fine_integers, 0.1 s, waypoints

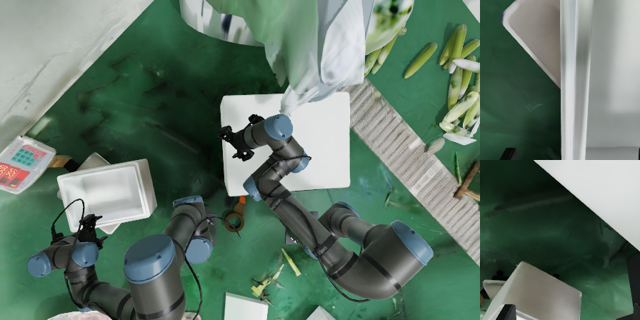R 403 142 459, -24 45 -86, -71 -69 -16, 87. L 47 661 309, 5 -22 -97, 98 19 1, 88. Camera 448 199 1441, -9 -11 -99, 2 -99 11
40295,14238,45860,-25478,10209,5725,8717,4742,66064,30924,18778,22809,-2010,8760

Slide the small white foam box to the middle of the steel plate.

40292,13616,46176,-25469,10313,5611,8753,4826,66016,30728,19038,22829,-2007,8704
